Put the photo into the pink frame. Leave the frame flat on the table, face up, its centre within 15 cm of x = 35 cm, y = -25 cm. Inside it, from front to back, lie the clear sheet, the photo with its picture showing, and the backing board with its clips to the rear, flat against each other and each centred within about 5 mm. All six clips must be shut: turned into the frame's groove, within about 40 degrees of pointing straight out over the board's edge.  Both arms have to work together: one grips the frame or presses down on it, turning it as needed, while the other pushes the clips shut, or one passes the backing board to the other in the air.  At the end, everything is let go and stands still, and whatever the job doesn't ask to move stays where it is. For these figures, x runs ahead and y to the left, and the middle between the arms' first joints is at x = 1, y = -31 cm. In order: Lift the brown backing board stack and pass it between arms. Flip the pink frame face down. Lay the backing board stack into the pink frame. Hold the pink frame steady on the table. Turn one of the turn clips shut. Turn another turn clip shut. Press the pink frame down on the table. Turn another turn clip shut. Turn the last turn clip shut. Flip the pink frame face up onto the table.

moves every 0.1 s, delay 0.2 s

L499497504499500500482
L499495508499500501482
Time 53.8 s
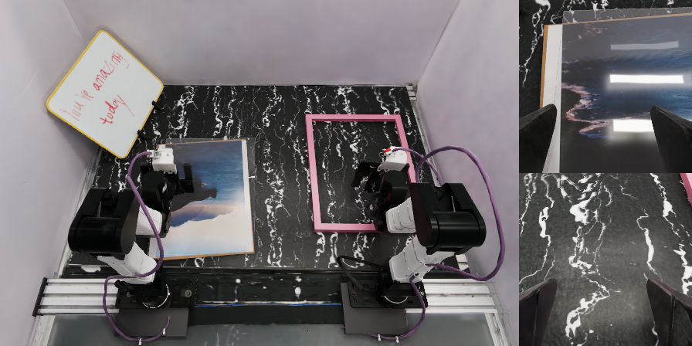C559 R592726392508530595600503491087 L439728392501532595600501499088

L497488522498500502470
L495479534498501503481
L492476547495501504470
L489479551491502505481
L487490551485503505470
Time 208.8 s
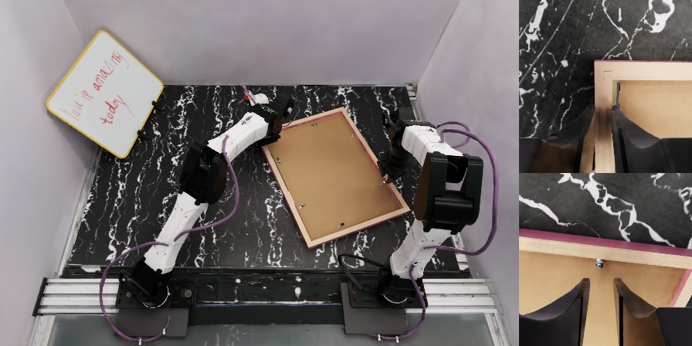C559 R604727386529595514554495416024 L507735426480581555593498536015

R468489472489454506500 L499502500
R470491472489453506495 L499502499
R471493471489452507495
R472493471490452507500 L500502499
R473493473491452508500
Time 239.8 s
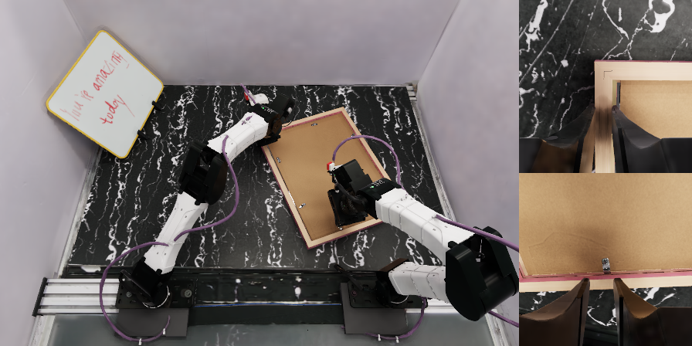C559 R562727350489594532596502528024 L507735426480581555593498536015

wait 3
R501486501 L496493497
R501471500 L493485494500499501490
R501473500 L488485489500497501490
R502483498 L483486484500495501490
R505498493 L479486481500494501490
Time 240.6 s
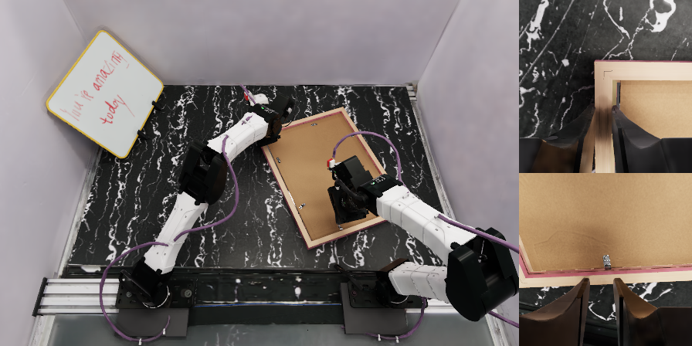C559 R561720352488593534596502529024 L506735425480581554593498537015

R505504492496500498500 L476486482501493501490
R504503495 L475487484502493501490
R503503496 L474486486503493501490
R501503497 L473486488504493501490
R500500500500500500500 L500500500500500500490
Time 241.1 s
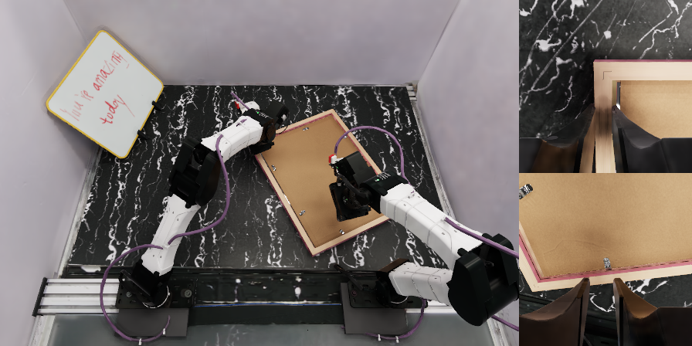C559 R562719351489594533596502528024 L500735416476584549590500544014

L500500500500500500490
L508500511
L507500511
L507500510502503500490
L506500510503503499490
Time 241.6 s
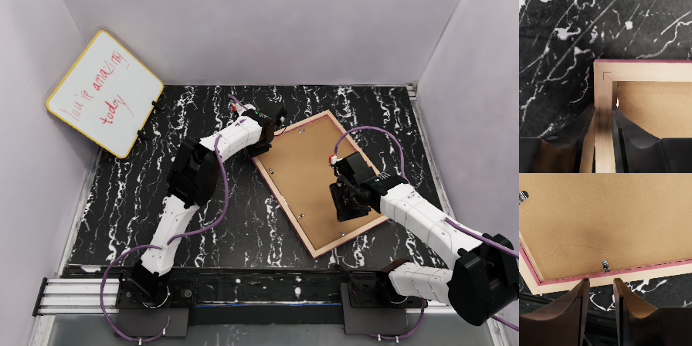C559 R562719351489594533596502528024 L499736414473585545588503547015

L506500510503503499490
L506499510504503499490
L503491508504502499490
L500484506504501499490
L494484502504499499490
L488485497504498499490
L482485492504496499490
L477484491504495499490
L473485490503495501490
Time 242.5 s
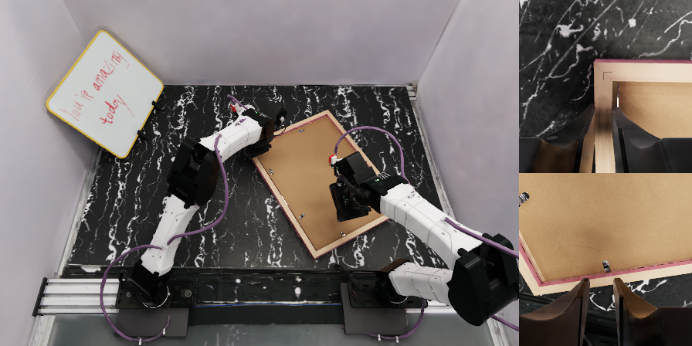C559 R562719351489594533596502528024 L497736412474586544587502549015

L469485491503495502490
L467484492504494502490
L465484492504494503490
L465484492504494503490
L500500500500500500490
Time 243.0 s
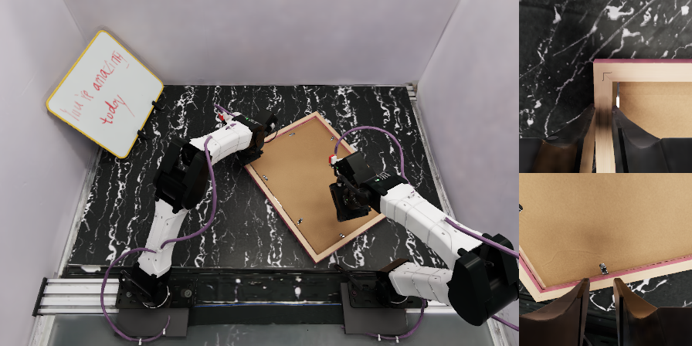C559 R562719351489594533596502528024 L491736405472587541583501555014

L500500500500500500490
L505500507
L503500508
L503499508502502500490
L504499508503503500490
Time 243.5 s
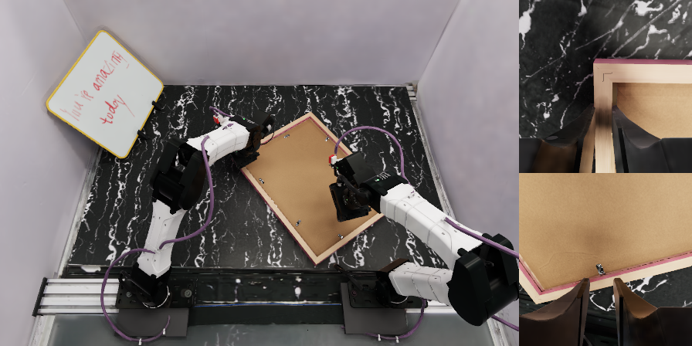C559 R562719351489594533596502528024 L489736403470588537582503558015

L500490507503502500490
L496481504503501500490
L489482501503500500490
L484482497502499500490
L477482493502498500490
L471482492503497501490
L466482493503497502490
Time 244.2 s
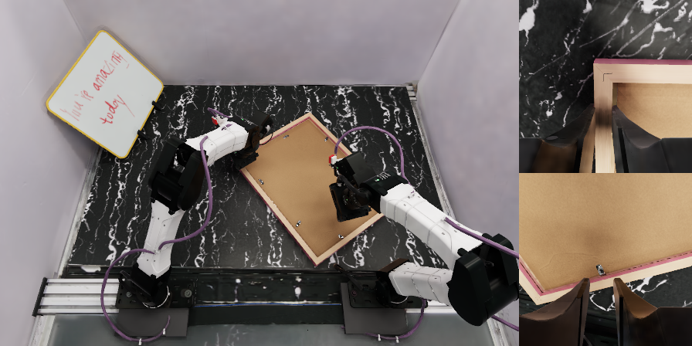C559 R562719351489594533596502528024 L487736401472589536580502559015

L464482494504497503490
L500500500500500500490
L500500500500500500490
L504500504
L502499505
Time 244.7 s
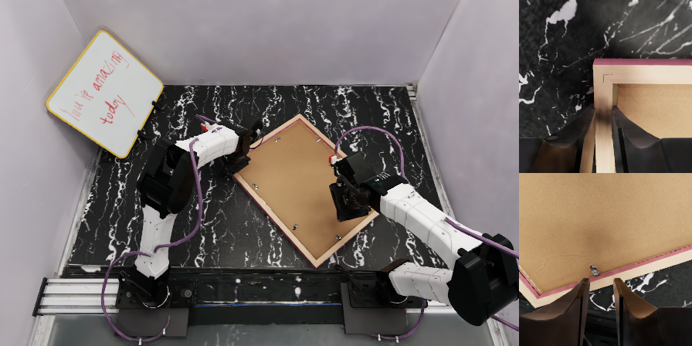C559 R562719351489594533596502528024 L483736396472591532577502563015

L502499505
L501499505
L498489504
L494480502502500501490
L487480500
L481480496502499501490
L473481494502498501490
L467481492502497502490
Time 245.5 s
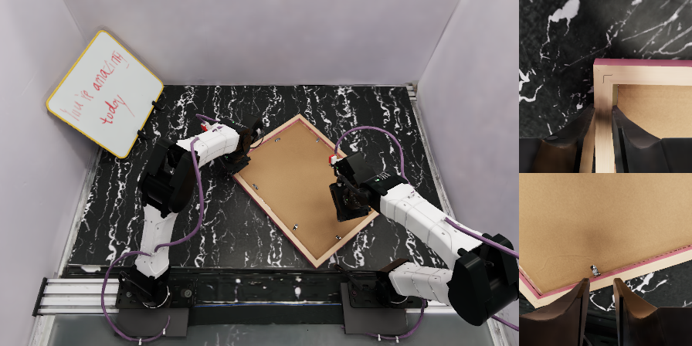C559 R562719351489594533596502528024 L482736396472591530577502564015

L463480495504498503490
L461480497505498503490
L460479499506499504490
L459479501507499504490
L459478503507500505490
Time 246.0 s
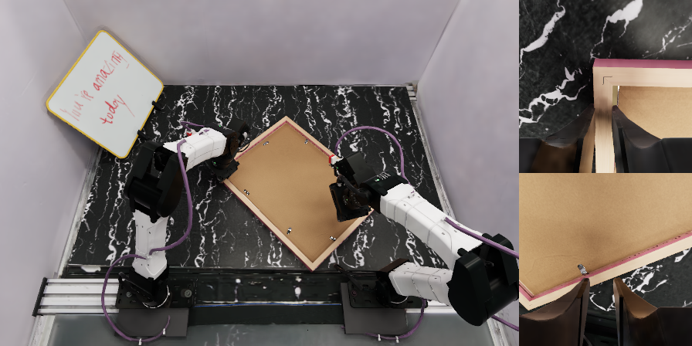C559 R562719351489594533596502528024 L472737388472593523571504570015

L459478504508500505490
L458478505509501506490
L457478505509501506490
L456478506510501506490
L458478508510502507490
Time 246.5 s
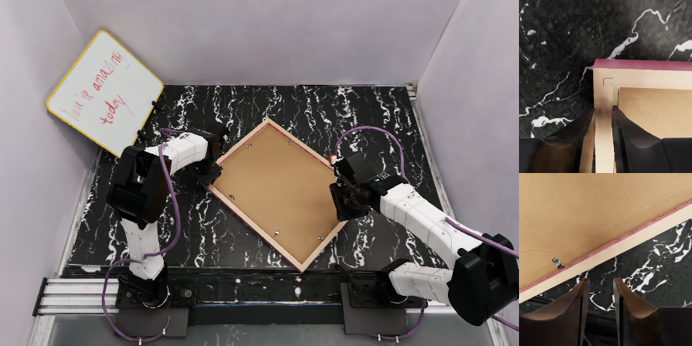C559 R562719351489594533596502528024 L461737383472594519567505574015

L464477510510503507490
L469477513511503507490
L473477515511504508490
L474477515511504508490
L478477517511504508490
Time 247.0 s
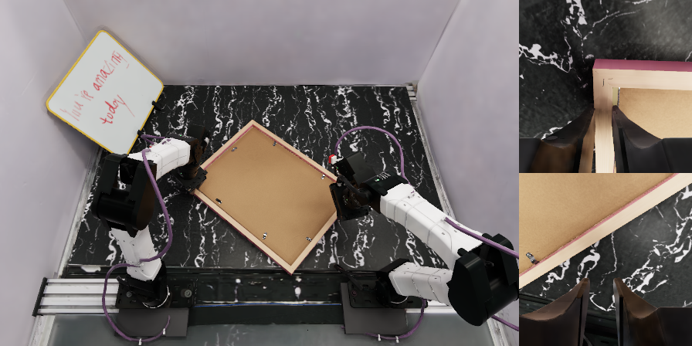C559 R562719351489594533596502528024 L452737379472594517564505577015

L481480518511505508490
L483483519511505508490
L484484519511505508490
L484486520511504508490
L484489520511504509490
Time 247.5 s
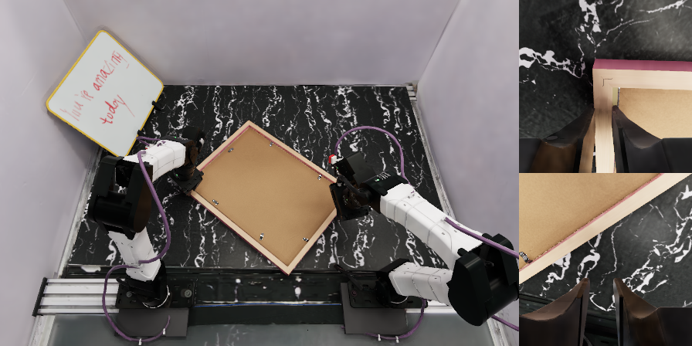C559 R562719351489594533596502528024 L450737379473595517564504577015

L484490519511504509490
L484490518510504509490
L484490518510504509490
L484490518509504509490
L484490518509504509490
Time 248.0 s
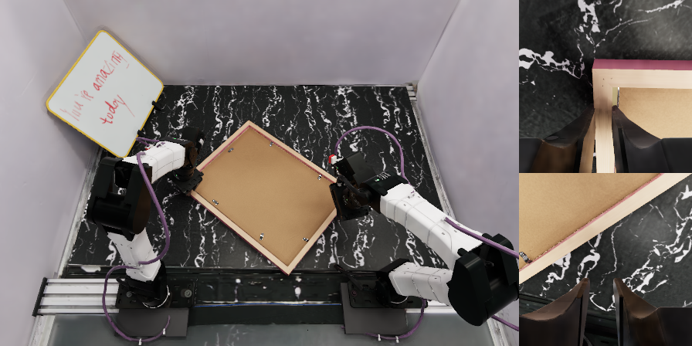C559 R562719351489594533596502528024 L450737379473594518564504577015

L484490518509503509490
L484490518509503509490
L484490518509504509490
L484490518509504509490
L484490518509504509490
L484490518509503509490
L484490518509503509490
L484490518509503509490
L484490518509504509490
L500500500500500500490
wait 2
L499499502
R494499500499502500500 L497499502
R488499501498503500500 L494499501
R471498503497508500500 L494499501
R455496504496513500500 L494500501
R438497502496518500500 L495499501
R431499499495523500500 L495499502
R429504493496526499496 L495498502502501502490
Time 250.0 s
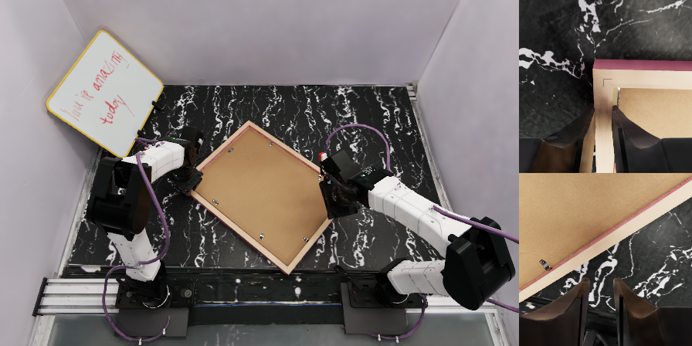C559 R550719353490595530597502524024 L450737379474595518564503577015

R430508488498528498500 L495499502502501502490
R434513482500528498495 L495499502
R438517478502527498500 L495498502502501502490
R447520478503525498500 L495498503502501502490
R455522479504523498500 L495498502502501502490
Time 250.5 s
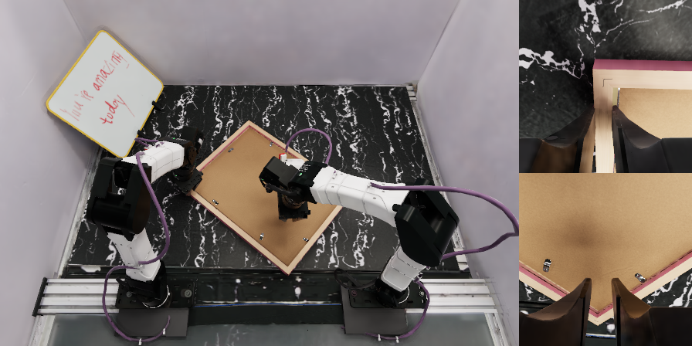C559 R519722349497596529600503502020 L450737379474595518564503577015

R471518485504519497500 L495498502502501502490
R483514489503515497500 L495499502502501502490
R495507495503511497500 L495498502502501502490
R502502498502507497500 L495498503502501502490
R505500499502504497500 L495498503502501502490
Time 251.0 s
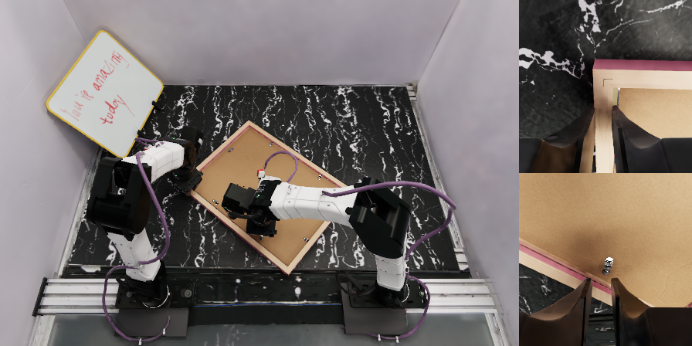C559 R504730344501595532599504485020 L450737379474595518564503577015

R505500498501503496500 L495498502502501502490
R505500498501502496500 L495499502502501502490
R505500497501502496500 L495499502502501502490
R505501497501501496500 L495498502502501502490
R505501497501500497500 L495498503502501502490
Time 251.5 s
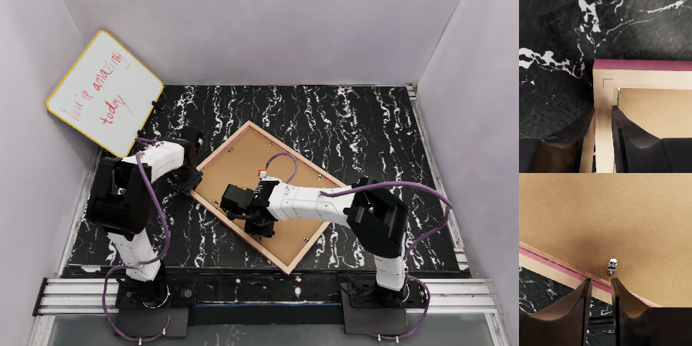C559 R504729344503594533598504481020 L450737379474595518564503577015

R503501498 L495498503502501502490
L495498503502501502490
L495499502502501502490
L495499501502501502490
L495499502502501502490
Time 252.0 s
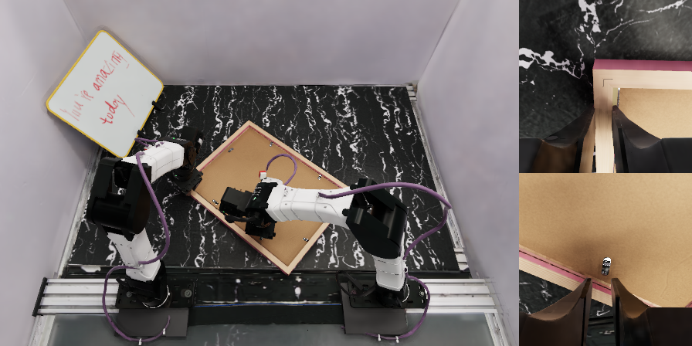C559 R505730343506594534598501481020 L450737379474595518564503577015

L495498503502501502490
R501505501499502500500 L495498503502501502490
R503509501499505500500 L495498502502501502490
R503510501499505500500 L495499502502501502490
R503512501499504500500 L495499502502501502490
R504513501499503500500 L495498502502501502490
R504513501 L495498503502501502490
R505515501 L495498503502501502490
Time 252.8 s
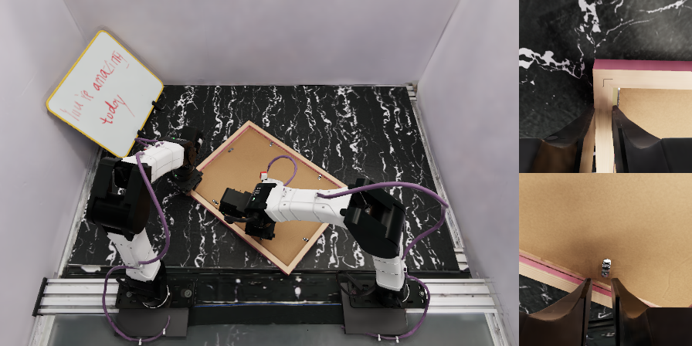C559 R505731343506594533598501478020 L450737379474595518564503577015

R504516501 L495498502502501502490
R504515501 L495499502502501502490
R504512501 L495499502502501502490
R505509501 L495498503502501502490
R505507501 L495498503502501502490
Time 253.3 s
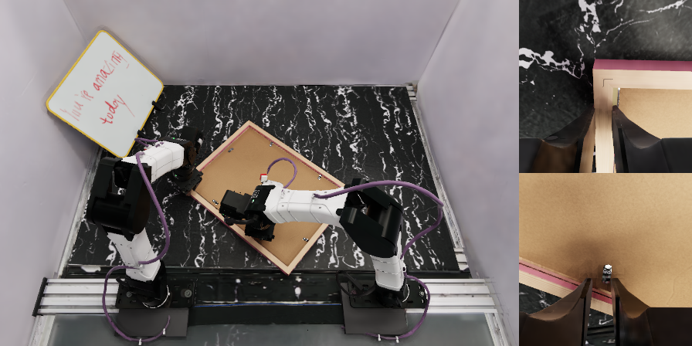C559 R505734343507594533597501477020 L450737379474595518564503577015

R506507500 L495498502502501502490
R506507500 L495499502502501502490
R505506500 L495499502502501502490
R503504500 L495498502502501502490
R502504499 L495498503502501502490
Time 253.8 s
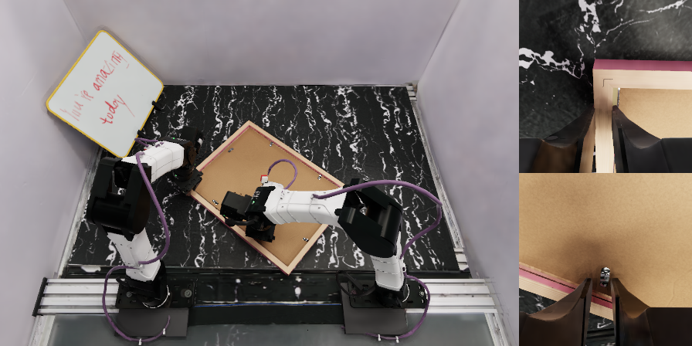C559 R506735343507594533597501477019 L450737379474595518564503577015

R502504499 L495498503502501502490
R502503499 L495498502502501502490
R502503499 L495499502502501502490
R502503499 L495499502502501502490
R502503499 L495498503502501502490
R502503499 L495498503502501502490
R502503499 L495498502502501502490
R502503499 L495499502502501503490
R502503499499500499486 L495499502502501503490
R502503499499500499486 L495498502502501502490
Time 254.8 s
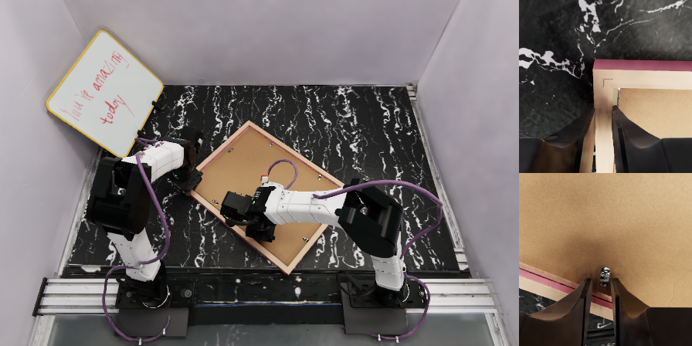C559 R506735343507594533597501477019 L450737379474595518564503577015

R500503500500500500491 L495499502502501502490
R500503499 L495499502502502502490
R500503499 L495498503502502502490
R500503499 L495498503502501502490
R499503500500492500500 L495498503502501502490
R498503500500484500500 L495498502502501503490
R497503500500477500500 L495499502502501503490
R496503500500472499500 L495499501502501503490
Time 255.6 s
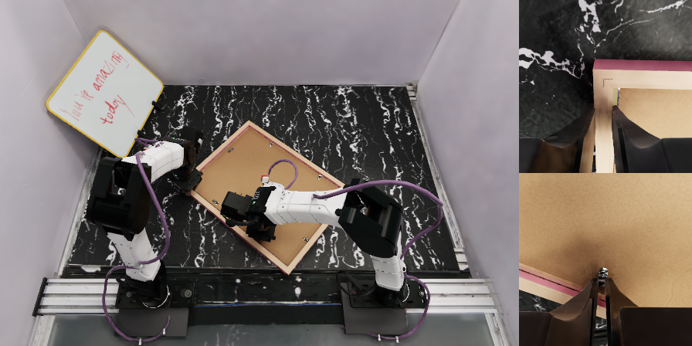C559 R506735343506594534598501480008 L450737379474595518564503577015

R496503500500470499500 L495499502502501502490
R495503499500469499500 L495499502502502502490
R495503499499468499500 L495498503502502502490
R495503499499468499500 L495498503502501502490
R495503498499468499500 L495498503502501502490
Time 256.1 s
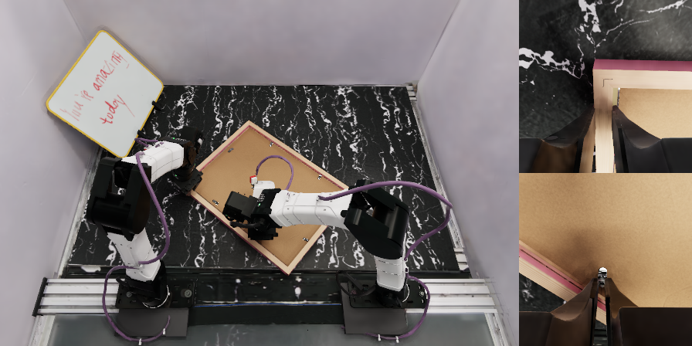C559 R505735343495594535599501511008 L450737379474595518563503577015

R495503498499468500500 L495498502502501502490
R495503498499468500500 L495499502502501503490
R495503497499468500500 L495499502502502503490
R495503497499467500500 L495498502502501502490
R496503497499467500500 L495499502502501502490
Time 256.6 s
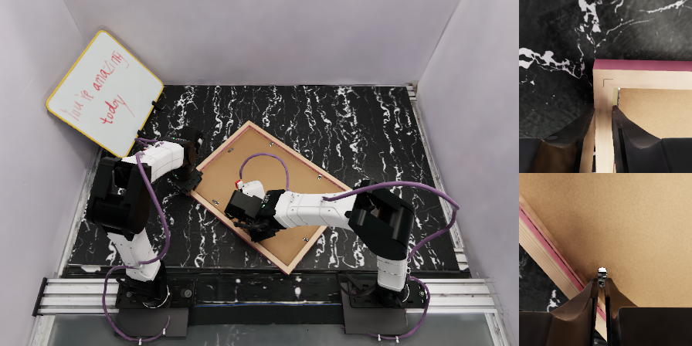C559 R504735343486594532592500540007 L450737379474595518563503577015

R496503496499467500500 L495498502502502502490
R496503496499467500500 L495498503502502502490
R496503496499467500500 L495498503502501502490
R496503496499467500500 L495498503502501503490
R496503496499467500500 L495499502502502503490
